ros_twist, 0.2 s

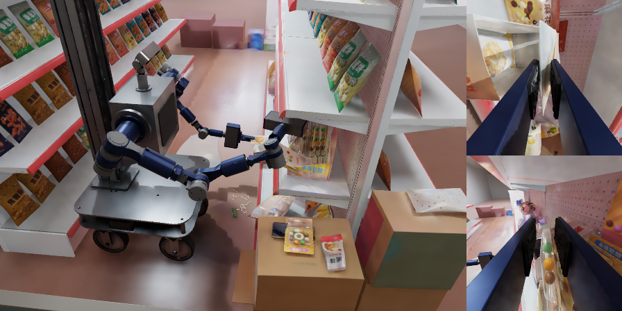R 683 35 632, 27 96 -5, 96 -27 -1, 19. L 466 579 143, 99 1 -11, 11 1 99, 11. Head 0 48. Camera 619 -1270 1288, -12 82 -56, 99 15 0

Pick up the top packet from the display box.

right_twist: {linear: {x: -0.128, y: -0.006, z: 0.007}, angular: {x: 0.09, y: 0.31, z: 0.00}}
right_gripper: {position: 0.014}
left_twist: {linear: {x: -0.079, y: -0.006, z: 0.008}, angular: {x: 0.03, y: 0.00, z: 0.01}}
left_gripper: {position: 0.006}
head: {pan: 0.00, tilt: 0.00}
